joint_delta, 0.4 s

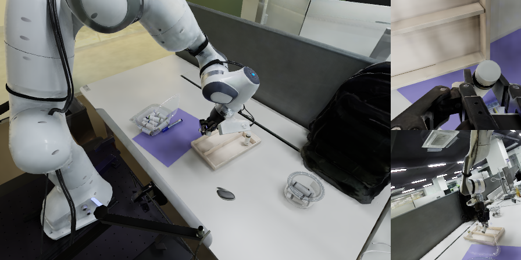R joints -9 26 -5 -121 29 127 -109, 502 -58 110, -16 38 -91, -93 26 27, 23. Camera 43 -510 753, 47 54 -70, 75 -66 0

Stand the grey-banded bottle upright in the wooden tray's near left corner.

R591541435602390360896477
